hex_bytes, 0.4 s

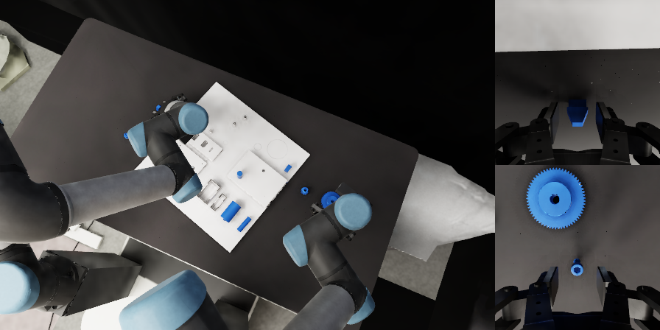R 224 1072 97, 1 100 -1, 77 -1 -64, 36. L -265 1102 454, -47 78 41, -66 0 -75, 35. Camera 1130, 0 97 24, 100 0 0

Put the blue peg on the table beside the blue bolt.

80080080080080080092E7678067AE7FFB2E818964
